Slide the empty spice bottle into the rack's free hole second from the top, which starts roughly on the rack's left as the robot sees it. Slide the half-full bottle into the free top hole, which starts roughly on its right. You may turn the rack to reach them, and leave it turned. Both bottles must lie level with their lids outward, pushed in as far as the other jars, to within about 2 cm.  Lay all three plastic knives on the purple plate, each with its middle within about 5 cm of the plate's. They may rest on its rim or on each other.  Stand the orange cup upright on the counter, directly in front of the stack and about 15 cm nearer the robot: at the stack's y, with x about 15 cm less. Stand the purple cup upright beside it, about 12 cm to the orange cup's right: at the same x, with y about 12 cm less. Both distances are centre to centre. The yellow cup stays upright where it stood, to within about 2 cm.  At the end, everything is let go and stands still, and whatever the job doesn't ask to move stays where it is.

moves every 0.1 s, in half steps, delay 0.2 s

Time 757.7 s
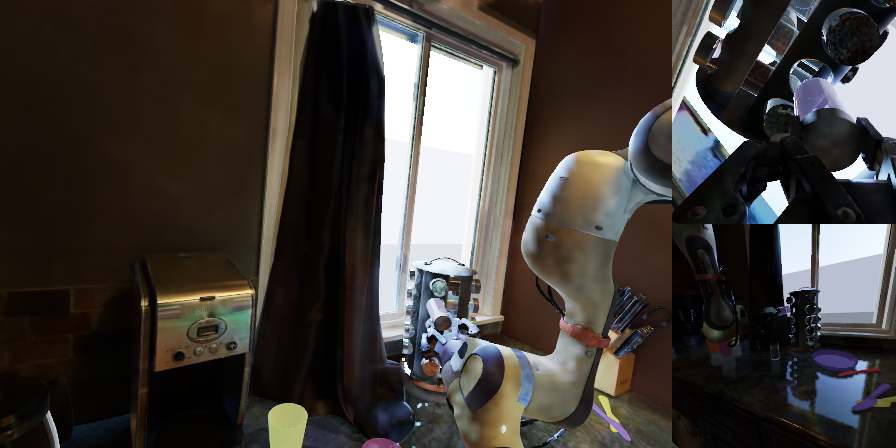C506 R574574448503475597415550515044e609481349

R498522528
R497518531
R499512534
R501508536
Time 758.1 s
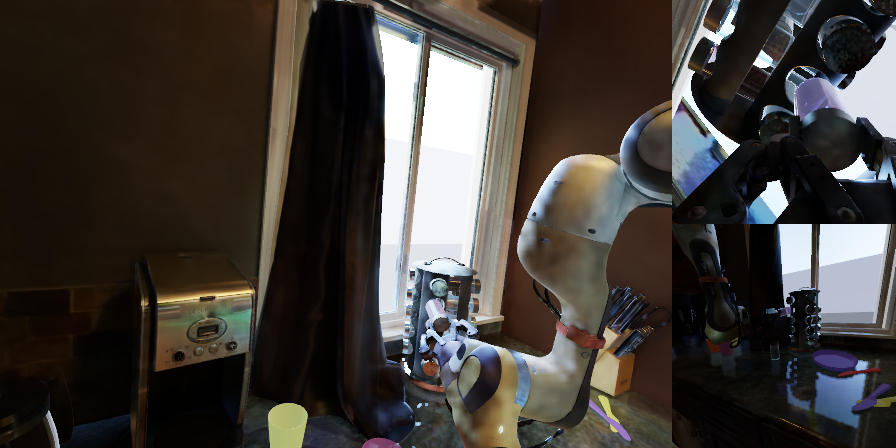C506 R574576450503475597415550515044e608482350

R502508538
R502510535494500502490
R499506534489508502490
R496500537485516503490
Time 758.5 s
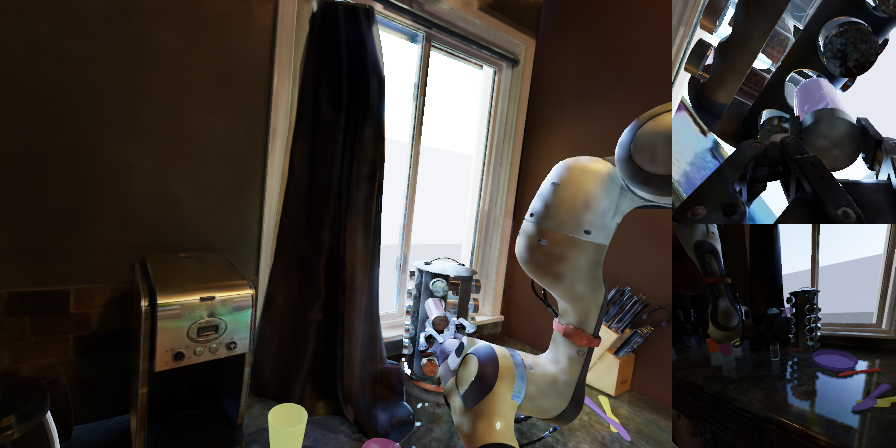C506 R574575453503475597414550515044e608483351

R496498532487516502490
R495498525490512500490
R497500514492508498490
R501504509492506498490
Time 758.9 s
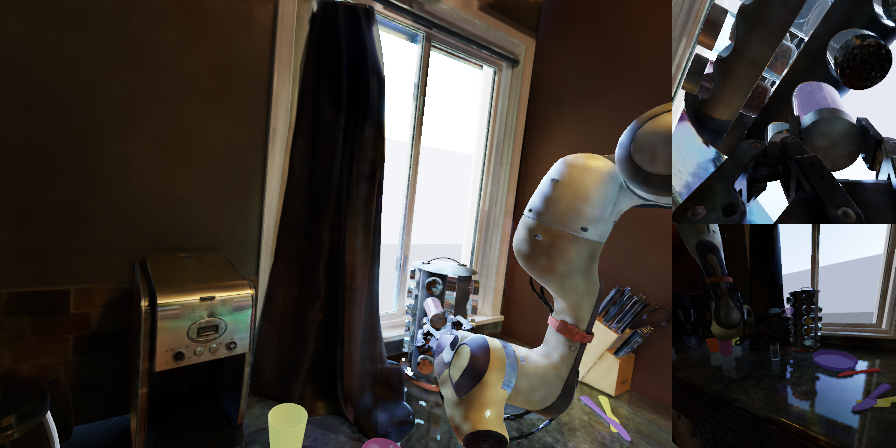C506 R574575456507478597414548517044e608483351

R500504507493506497490
R500502507493506497490
R500502507493506497490
R502502506494504499490
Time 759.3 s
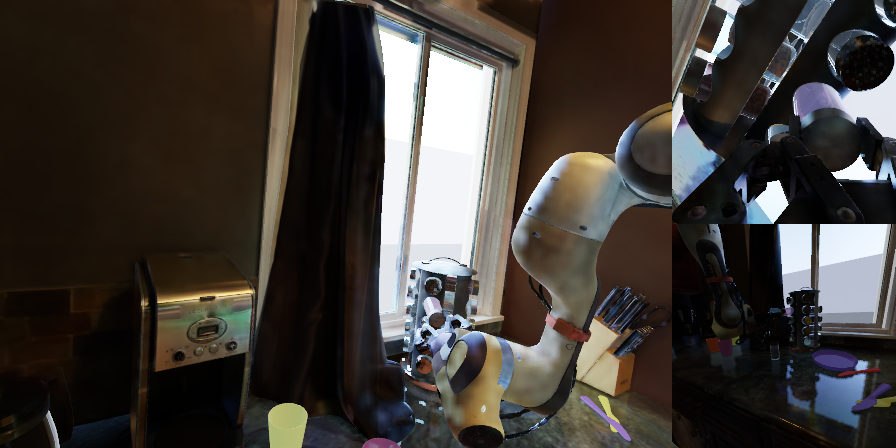C506 R574575457508479597414548518044e609482351

R502504503
R503504501
R502506499
R502506499
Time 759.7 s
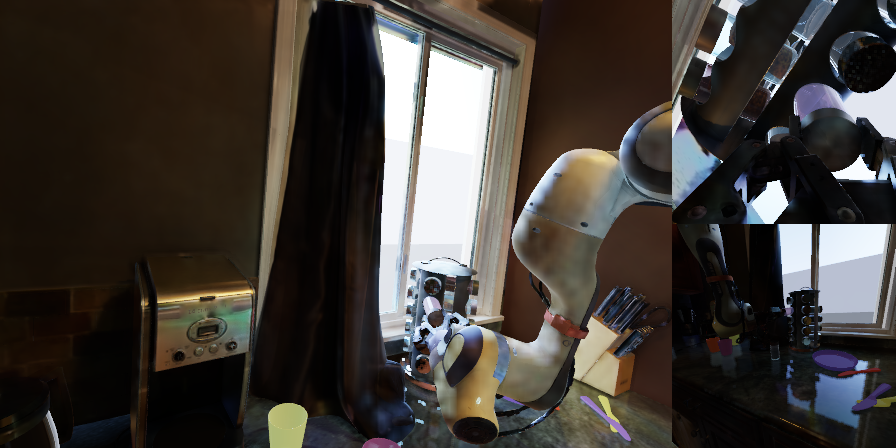C506 R573575457510481598415549518044e609482351

R502506499
R502506499
R502504499
R502504499
R502504499
R502504499
R502504499
R502504499
R502504499
R502504499
R502504499
R502504499
hold
R497498509491510501490
R494492519484520501490
R491486533478526503490
R491482543476526504490
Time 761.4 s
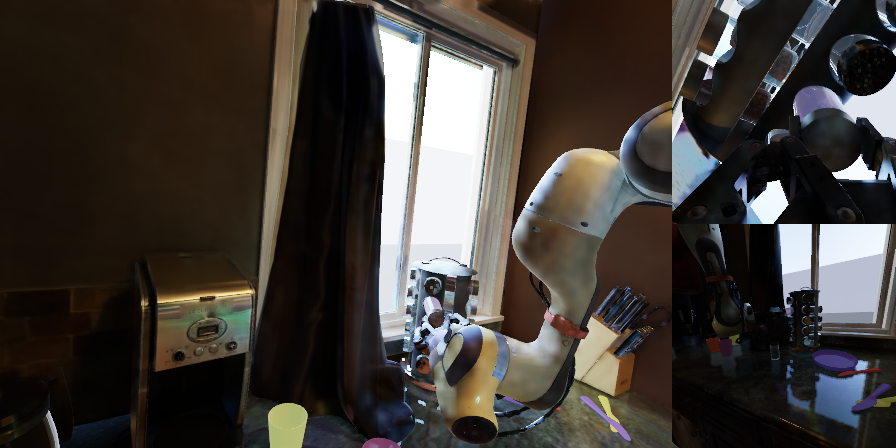C506 R574575458513484598415550520044e609482350

R493482539483520504490
R499486537489512502490
R501490533496506501490
R503490532
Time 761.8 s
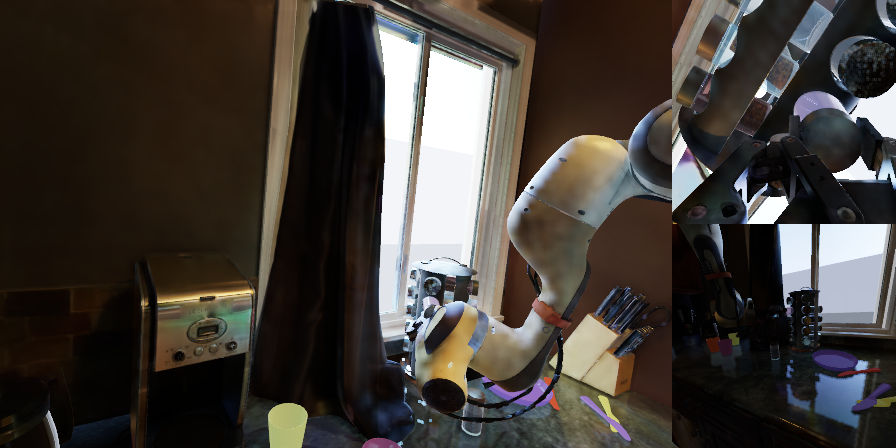C506 R573574462524494597417550524044e610481349

R503492532
R501492533499504498490
R499492534
R499492534
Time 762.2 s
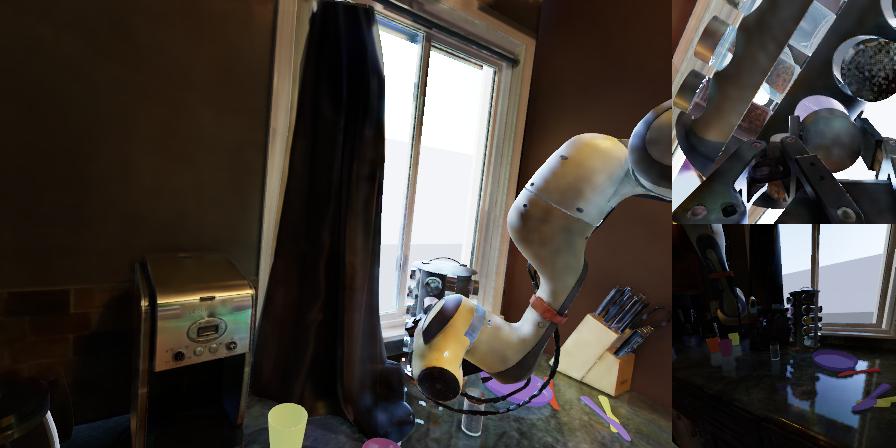C506 R574574465526496596417550525044e610481350

R498492528
R496494522
R495494518
R494494516
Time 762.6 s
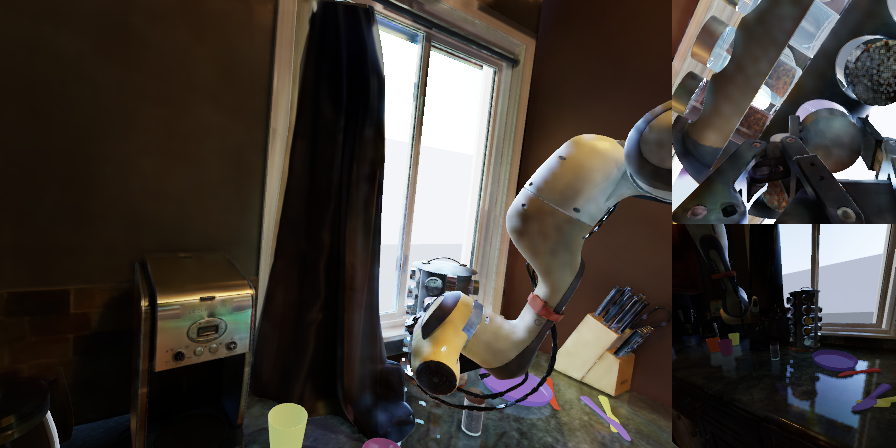C506 R575573467527496596417550525044e611481351

R493494515
R495494513
R495494513
R494494509
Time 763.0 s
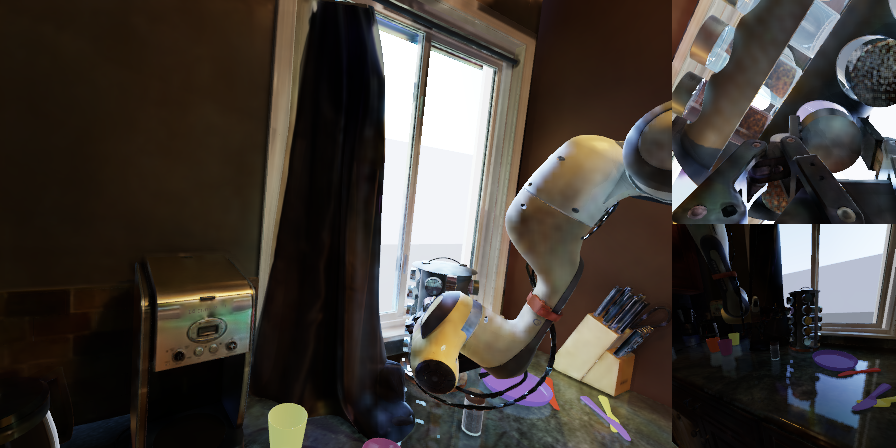C506 R575573468527496596417550525044e611482351

R495494506
R494494502
R493494500
R493494500
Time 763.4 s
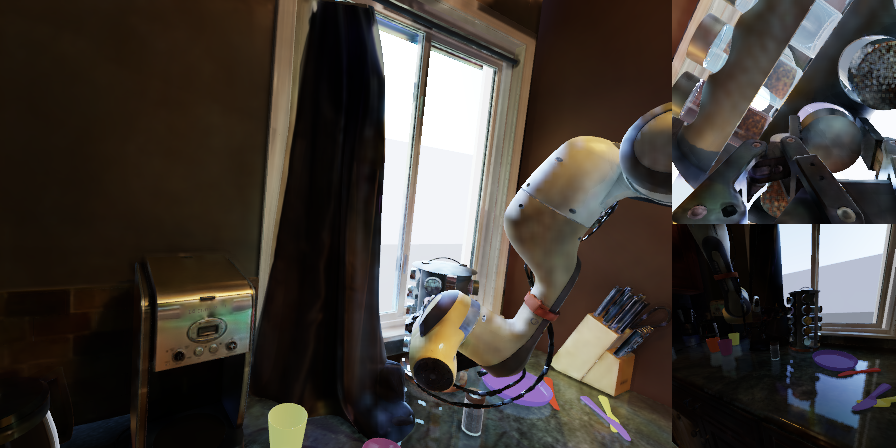C506 R575573469528496596418550526044e610482352

R493494500
R494496499
R494496499
R494496499
R494496499
R494496499
R494496499
R494496499
R494496499
R494496499
R496496498
R496496498501498502518
R496496498501498502518
R496496498501500502518
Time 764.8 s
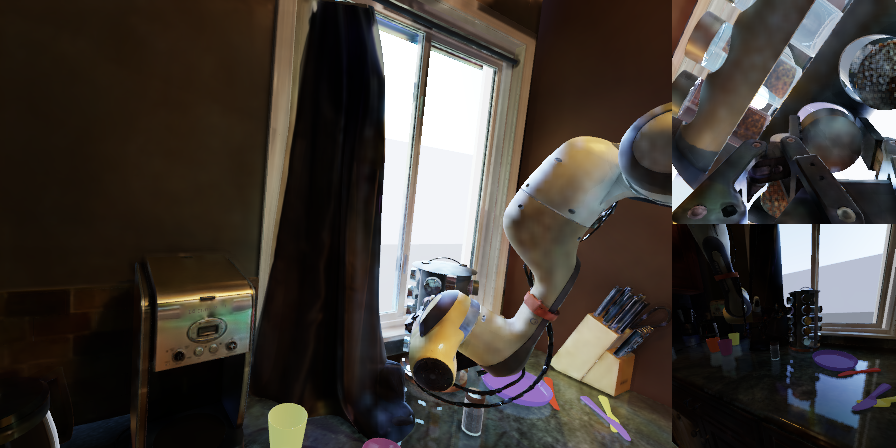C506 R575573469527496596418551526044e610482352

R507502495499502503511
R518506498
R520506498
R520508498
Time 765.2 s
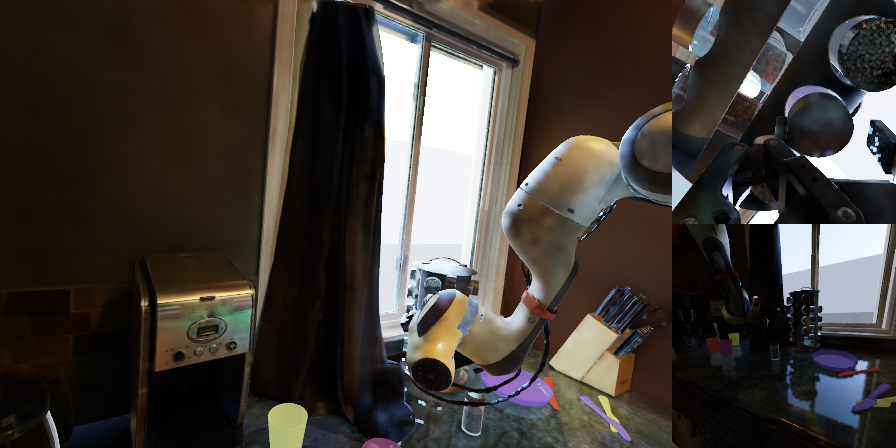C506 R571572469525495597417550524062e610482352

R518508498
R514506495
R508504494
R504502495
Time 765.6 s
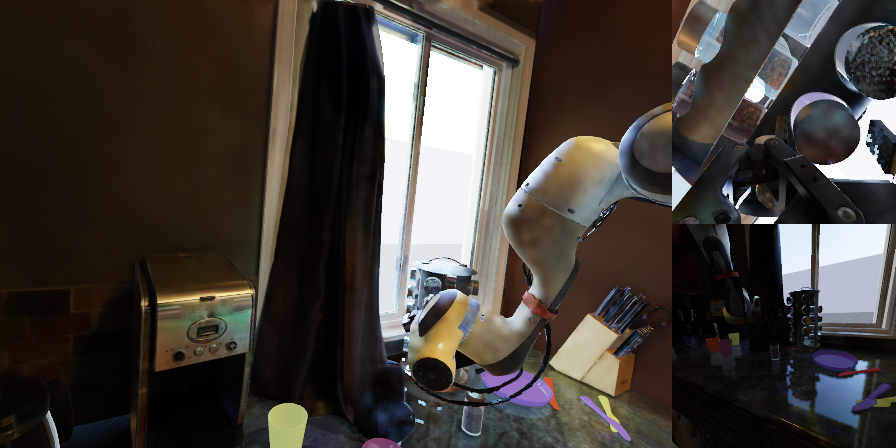C506 R574572470526495596417550525062e610482352

hold
R491498470
R484498441
R478496425498500501500
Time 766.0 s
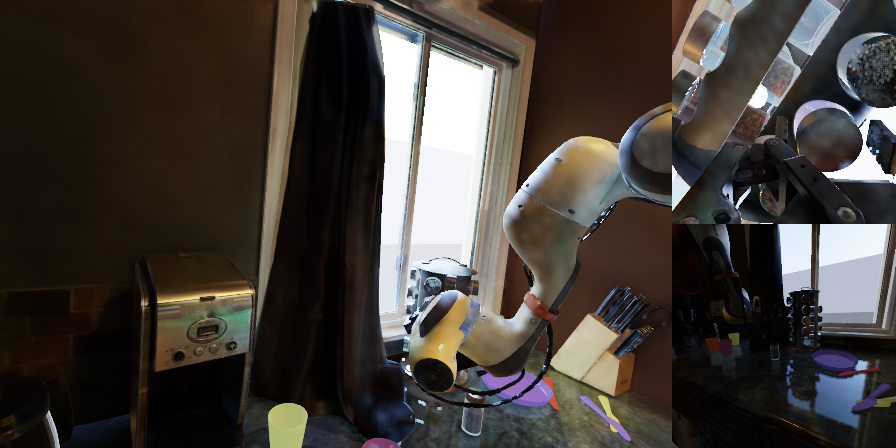C506 R574574468527496596417550525062e610482351

R499496421488506508500
R525496427480510516500
R550498446470514523500
R565500465463514528500
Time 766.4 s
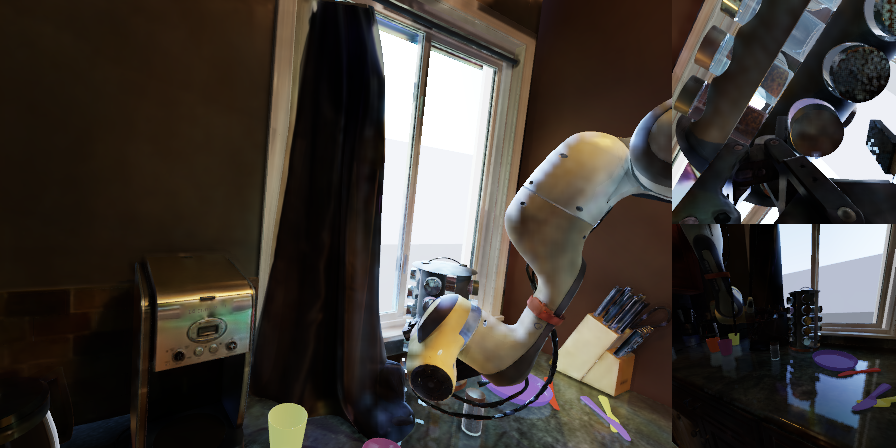C506 R573576459530503595416548525062e611479347

R575502478462514529500
R579504484459514528500
R580506486459514528500
R575506485459514528500
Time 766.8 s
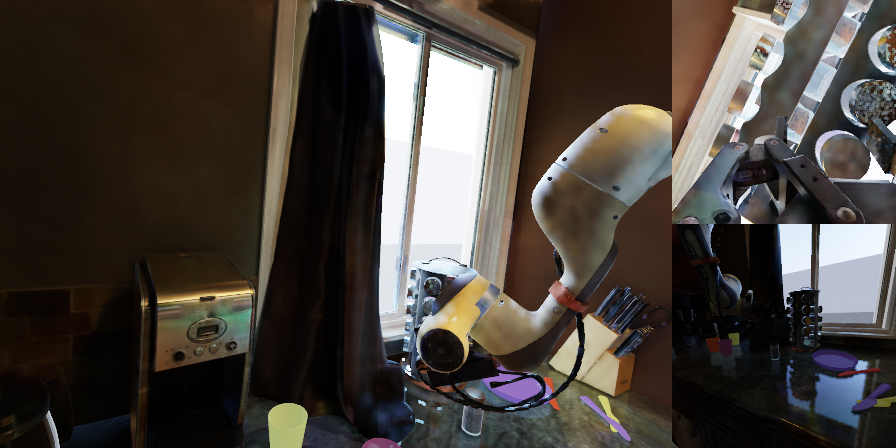C506 R585579454537529588410537525062e619474338

R575506485459514526500
R573508486459514526500
R576512491459512526500
R580514496459512528500
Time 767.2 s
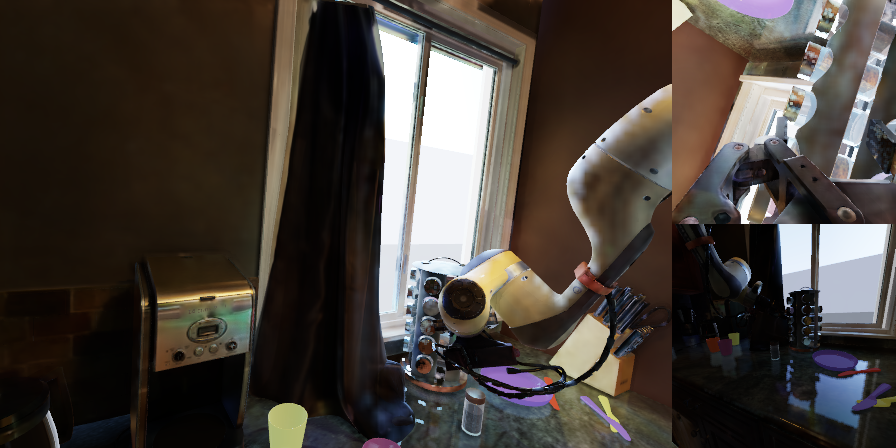C506 R595582452538550577408528527062e625471333

R585518504460512527500
R587518510462510526500
R567514510471506518500
R566516518474504515500
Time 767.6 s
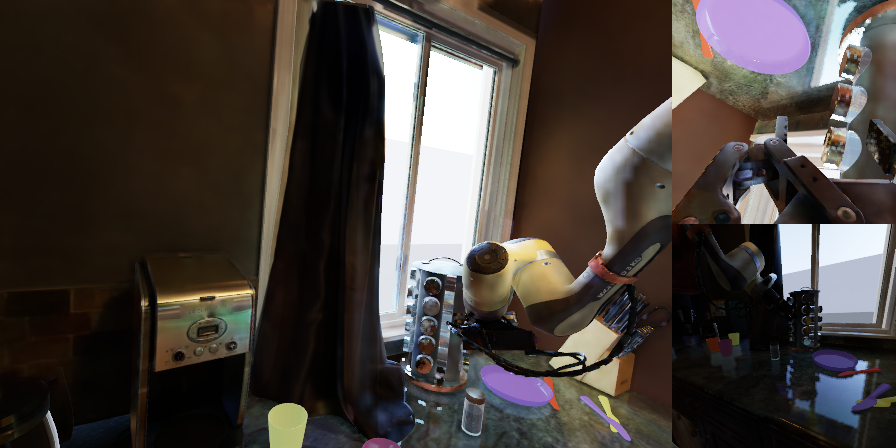C506 R608585452535571561407519531062e630470331

R567520524474504515500
R569524530474504515500
R576528540475504517474
R578532550477502516474
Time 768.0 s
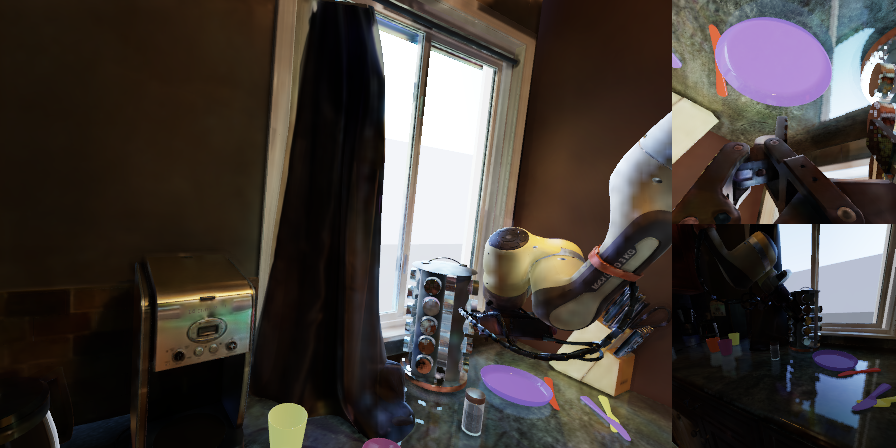C506 R619588453530582548407514535062e632470332

R580536556476502514479
R561530550482500510487
R559532554484498509500
R561534557482498510500
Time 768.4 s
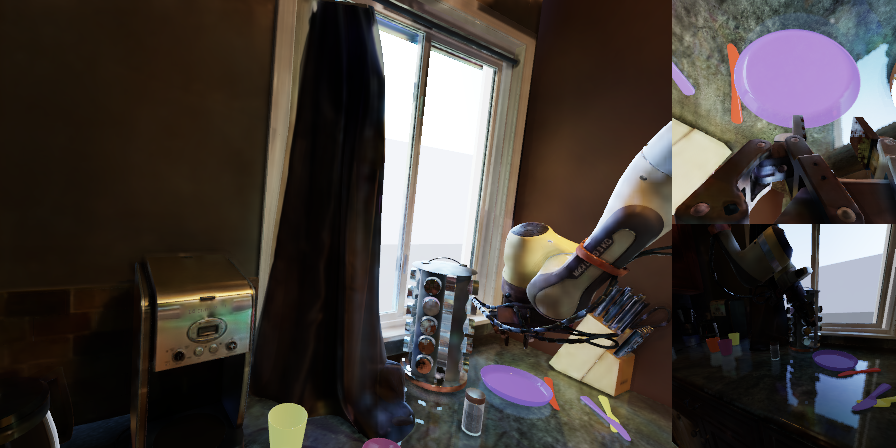C506 R631591457524590537408509539036e634471337

R572536562481500511500
R562530555485498506500
R565534555482500505500
R565536552480500506500
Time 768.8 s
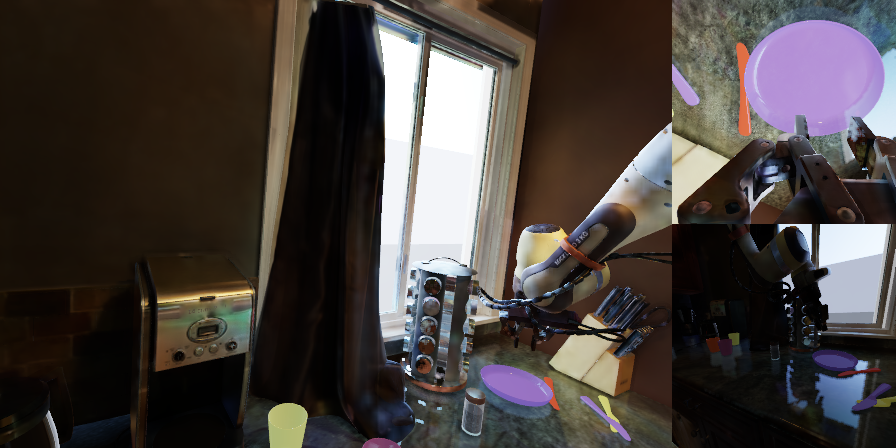C506 R641595463518594530409505541036e635474344

R571538558478500510500
R557532551481498508500
R559534554481498508500
R561536553481500511500
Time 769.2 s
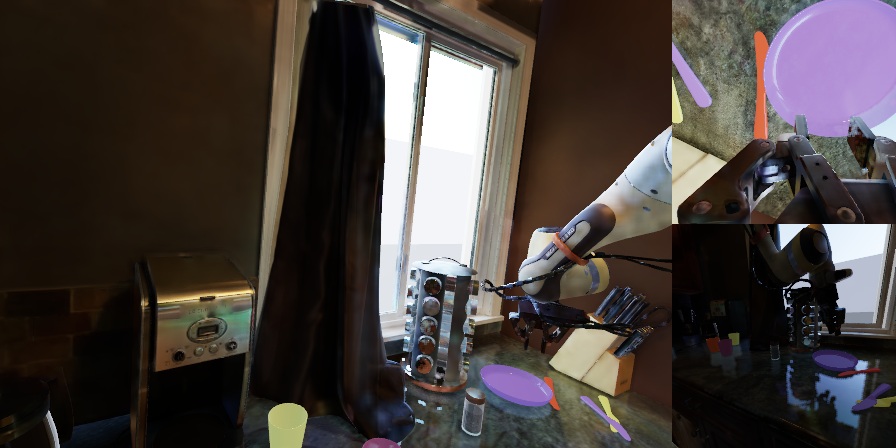C506 R651599468515596522410504543036e637478352

R567540558477500513500
R557534551481498511500
R556540553481498511500
R556546553482500512500
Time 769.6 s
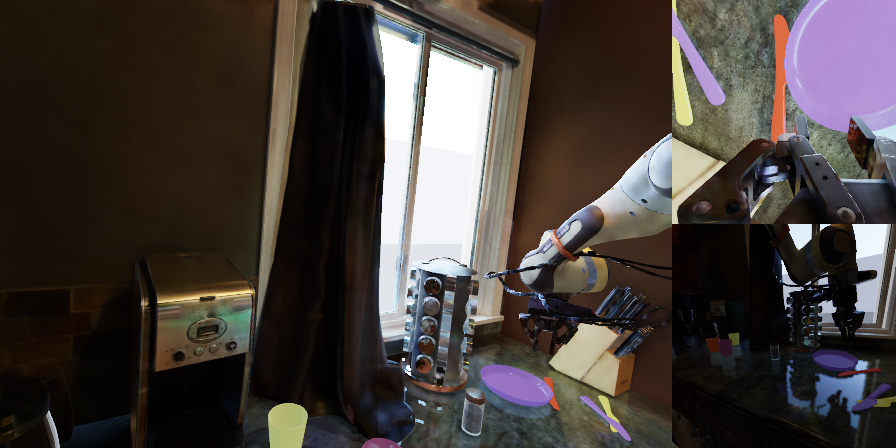C506 R662603474509599513412502547036e642484361

R560550556480500514500
R551544550484498511500
R537552543487496509500
R521556534490496507500
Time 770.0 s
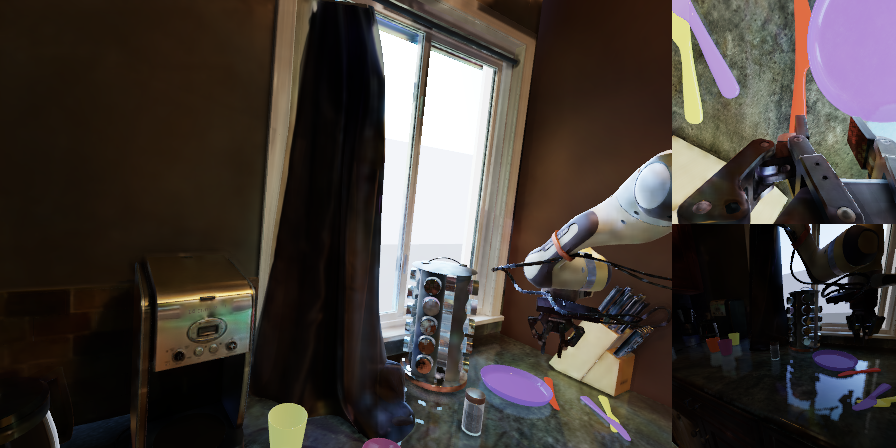C506 R670607478505600506413501549036e645490368

R509556528492494506500
R505552521493494505500
R504544517493494505500
R505536514493494505500
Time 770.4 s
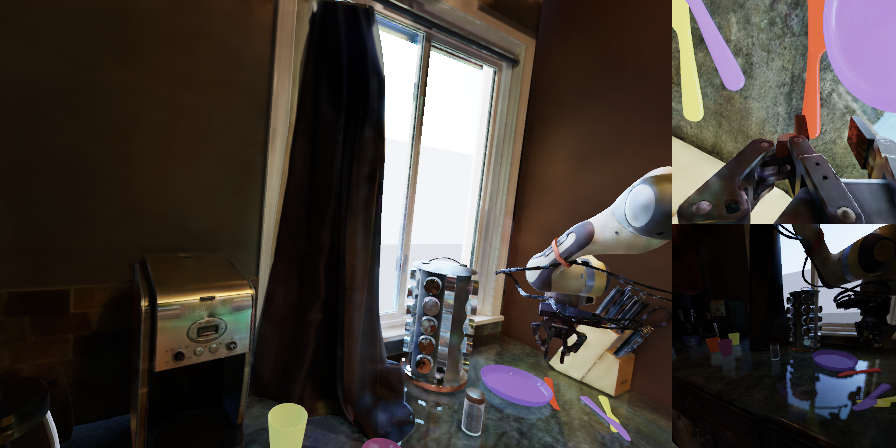C506 R674613482503600503413501550036e648497374

R505532511495494503500
R504530509495494503500
R504530509495494503500
R504530509495494503500
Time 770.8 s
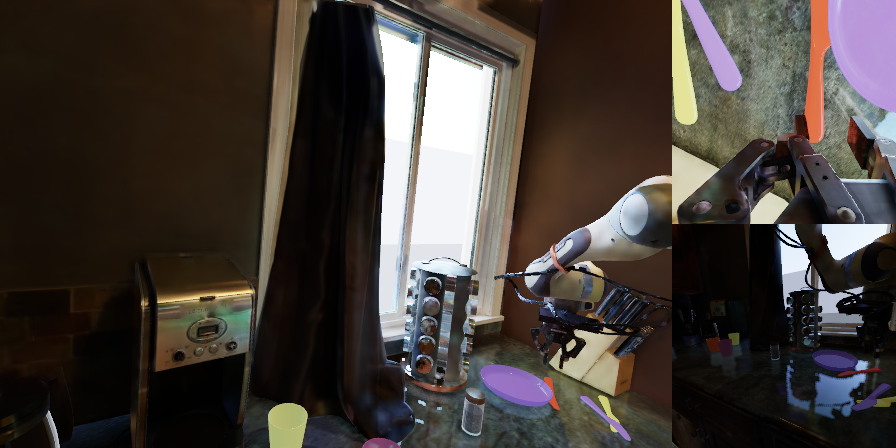C506 R675617483502600502413501550036e649500376

R503526508495494503500
R500520507495494503500
R498516504495494503500
R498512504495494503500
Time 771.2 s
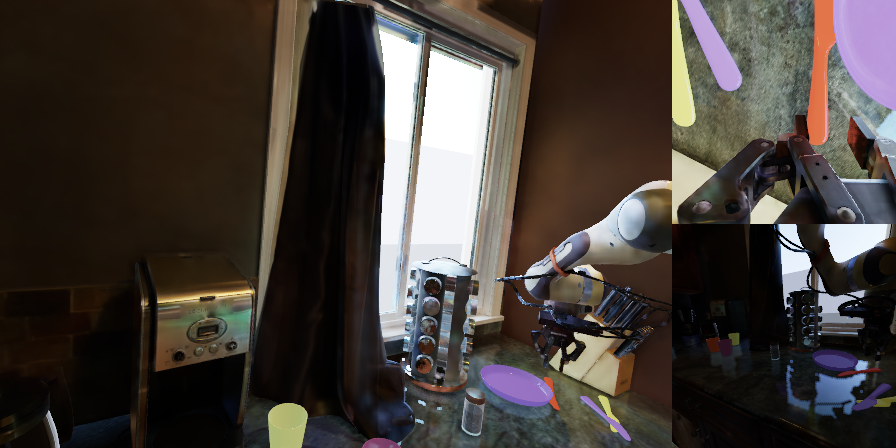C506 R675619483502600502414501550036e649501377

R497510502497494502500
R497510502497494502500
R498510504497494502500
R499508503
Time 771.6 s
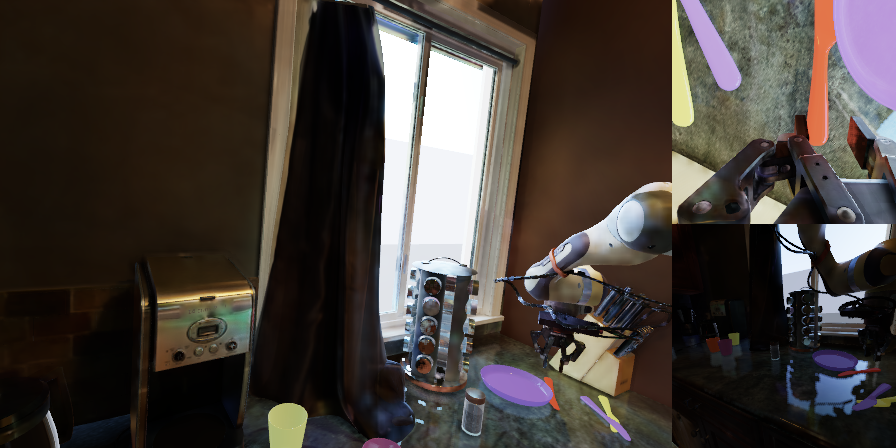C506 R675620484501600501413501550036e650502378

R501506502
hold
hold
hold
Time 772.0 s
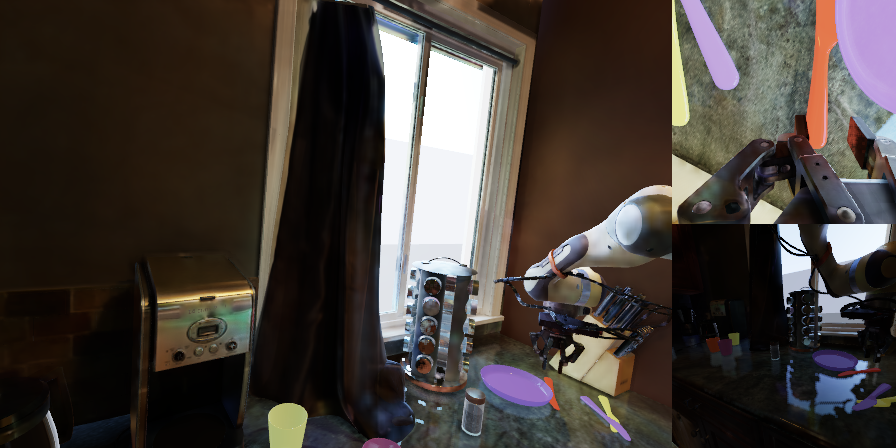C506 R675621484500600500412500548036e650504379

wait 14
R501516497
R502530499
R502540499500498500500
R502544503
R504544509
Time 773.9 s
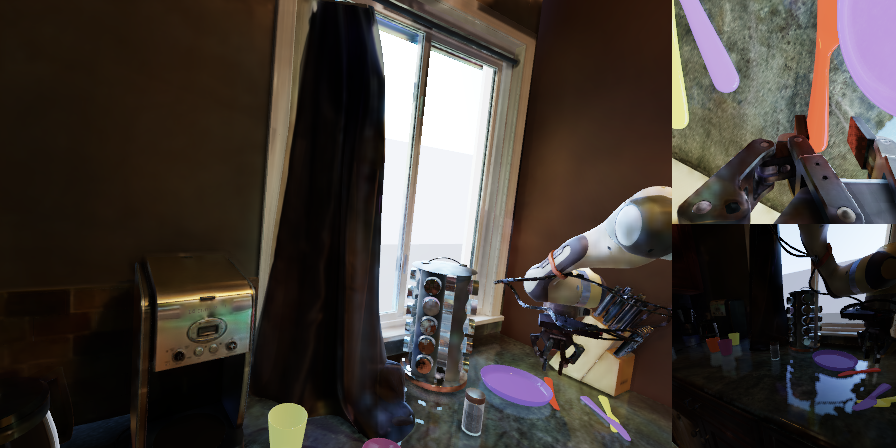C506 R675623483500600499412501548036e650504379

R505542514
R505538514504496499500
R506530515506496498500
R506528515506498498500
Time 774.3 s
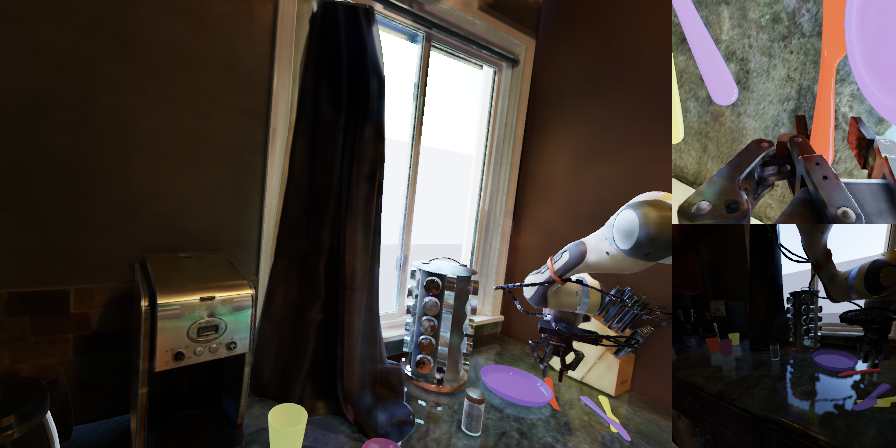C506 R675627482500600498412501547036e650506380

R506528515
R505530514
R505526514
R505520514
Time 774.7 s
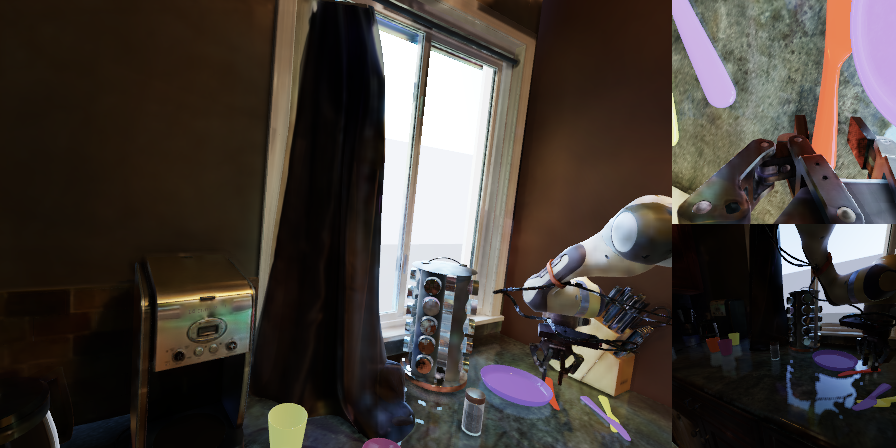C506 R675630482500600498412501547036e650507381

R503516515
R503514515
R503512515
R503512515
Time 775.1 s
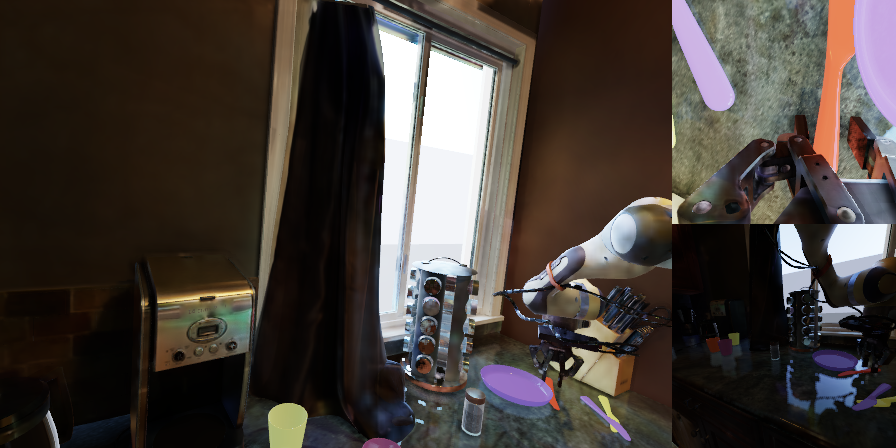C506 R675631482500600498412501547036e650508381

R504512512
R502510511
R502506506
R502500506
